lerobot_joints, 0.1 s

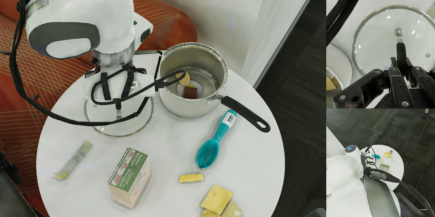R joints -30 19 6 -129 0 147 -80, 494 -209 123, 0 5 -100, -81 58 3, 15. Camera 253 -644 875, 34 39 -86, 75 -66 0
{"j1.pos": -29.9, "j2.pos": 19.3, "j3.pos": 5.8, "j4.pos": -128.8, "j5.pos": 0.3, "j6.pos": 146.7, "j7.pos": -79.7, "grip.pos": 17}

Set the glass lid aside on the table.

{"j1.pos": -27.6, "j2.pos": 22.4, "j3.pos": 3.5, "j4.pos": -129.0, "j5.pos": -3.2, "j6.pos": 151.3, "j7.pos": -75.0, "grip.pos": 0}
